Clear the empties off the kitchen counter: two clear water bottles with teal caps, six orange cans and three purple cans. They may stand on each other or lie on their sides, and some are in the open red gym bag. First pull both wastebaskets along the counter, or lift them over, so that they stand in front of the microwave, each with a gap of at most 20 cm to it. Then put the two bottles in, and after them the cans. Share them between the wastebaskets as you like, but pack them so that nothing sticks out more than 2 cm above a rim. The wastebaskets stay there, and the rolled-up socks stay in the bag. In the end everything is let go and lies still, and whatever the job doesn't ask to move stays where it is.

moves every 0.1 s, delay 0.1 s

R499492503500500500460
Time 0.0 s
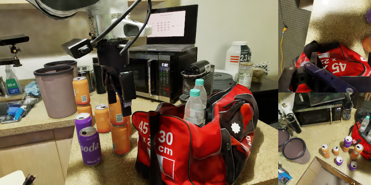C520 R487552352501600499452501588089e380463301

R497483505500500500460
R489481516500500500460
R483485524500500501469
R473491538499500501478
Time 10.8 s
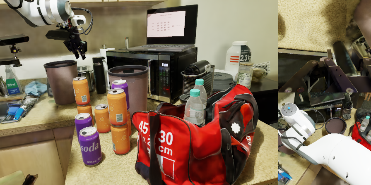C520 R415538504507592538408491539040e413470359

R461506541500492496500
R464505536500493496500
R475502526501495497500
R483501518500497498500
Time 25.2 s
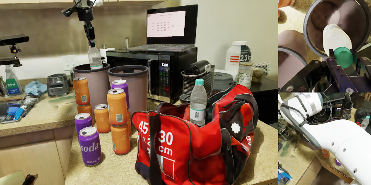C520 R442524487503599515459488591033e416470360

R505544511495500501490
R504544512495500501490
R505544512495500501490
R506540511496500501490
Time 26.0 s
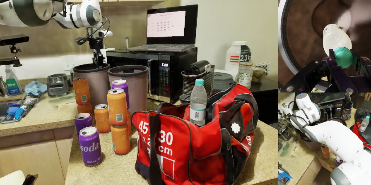C520 R445557494500600502459498591033e421483375

R502512503
R502506502499500500514
R501503501499500500509
R501503500499500500509
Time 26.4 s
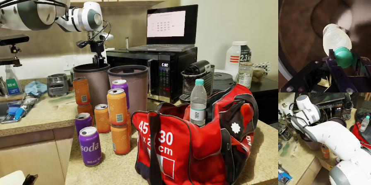C520 R445561495500600501460499591037e422485377

hold
hold
hold
hold
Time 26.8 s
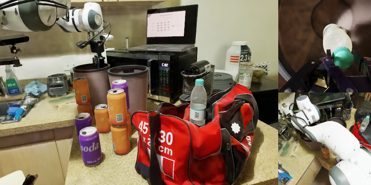C520 R446561495500600500460500591042e422486377

hold
R499490500
R499479499
R497463495503500499500
R496456490505500499500
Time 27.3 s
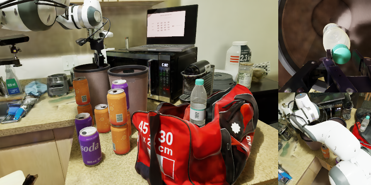C520 R445555495500600501460499591042e421485376

R494459486505500499524
R495466485505500499524
R503479484503499499520
R509485482502498500511
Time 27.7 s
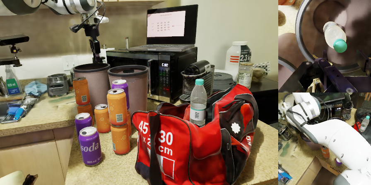C520 R444539490502600508459494591059e418476367

R525493477500498500500
R535497474500498500500
R546500468499498499500
R550501467499497500500
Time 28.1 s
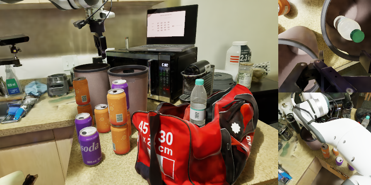C520 R456536480503600508457495590066e419471360

R552502467498497500500
R552503468499497500500
R552504468499497499500
R552504468500496498500
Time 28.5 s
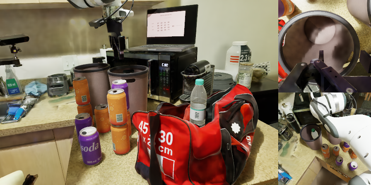C520 R482537465504600505453498588066e424470355

R553506469501495497500
R553507470501495497500
R553508470502494496500
R554509471503493495500
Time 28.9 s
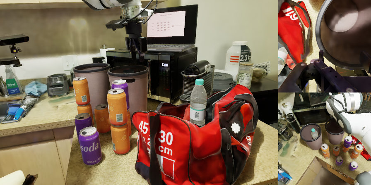C520 R502539453508600506447499585066e427469351

R554510471503493495500
R553510471503493495500
R553508472503494496500
R555510472503494496500
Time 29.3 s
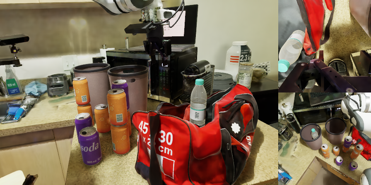C520 R525542441514598511439500579066e432469348

R555509471503495497500
R554507472503496498500
R546506476503496499500
R541506481502496498500
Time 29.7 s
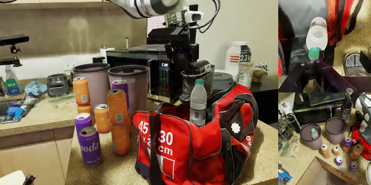C520 R550546427517597516433500574066e440473347

R528504488502497498500
R519502492
R508500497
R503500501
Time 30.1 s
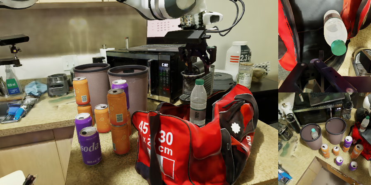C520 R558547423519597518431500573066e444476346

R500501502
hold
hold
hold
hold
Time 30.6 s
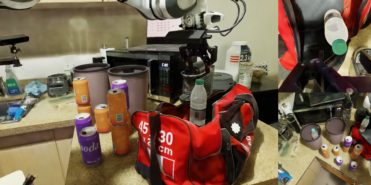C520 R558547423519597518431500573066e445476347

hold
hold
R500509503
R502517506
R504526508
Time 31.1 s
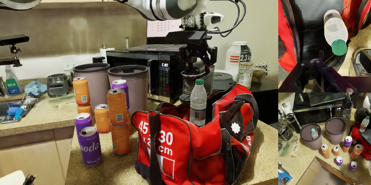C520 R558549424518597518431499572066e446477347

R506528507
R504521504
R504515503
R501505501500500500460
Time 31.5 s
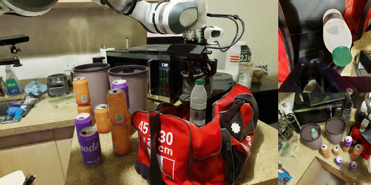C520 R560560426518597518431499573066e449480349

R500502501500500500460
R500500501500500499460
R500500501500500500460
R500500500500500500465
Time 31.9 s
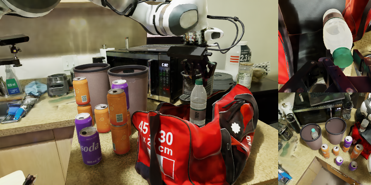C520 R560560426518597518431499572038e449480350

R500500500500500500474
R500500500500500500475
R500500500500500500475
R501489499
R502478498
